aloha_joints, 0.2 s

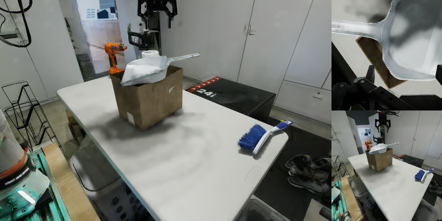R joints 16 13 -24 -74 5 86 -69, 610 -42 381, -2 -1 -100, -88 48 1, 89. Camera 136 -591 460, 57 62 -54, 73 -69 -3
[0.276, 0.219, -0.412, -1.288, 0.087, 1.497, -1.201, 1.00]

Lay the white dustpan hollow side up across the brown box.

[0.292, 0.176, -0.409, -1.371, 0.078, 1.552, -1.181, 1.00]
